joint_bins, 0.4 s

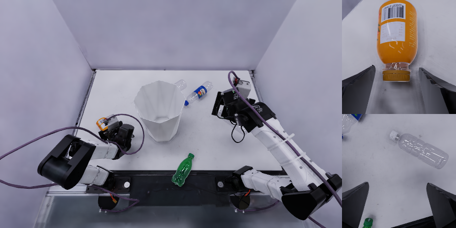R joints 27 65 67 -55 30 33, 269 -246 236, 69 -22 -69, -30 -96 1, 93. L joints -25 82 13 20 -60 -33, 256 342 33, 65 66 -37, 64 -74 -21, 73. Camera -111 9 854, 51 0 -86, 0 -100 0

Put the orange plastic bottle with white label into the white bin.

128 128 128 128 128 128 255 129 137 126 141 128 130 200
